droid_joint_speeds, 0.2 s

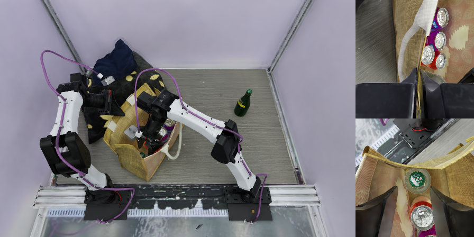R joints 58 126 128 -83 -53 -76, 139 131 197, -63 51 -59, 65 76 -4, 52. L joints 12 92 83 -71 51 26, 306 242 209, 27 -75 -61, -41 -66 63, 4. Camera -175 -2 971, 51 0 -86, 0 -100 0

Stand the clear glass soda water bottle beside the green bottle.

[0.10, -0.09, -0.45, 0.48, 0.03, 0.16, 0.42, 0.00, 0.00, 0.00, 0.00, 0.00, 0.00, 1.00]
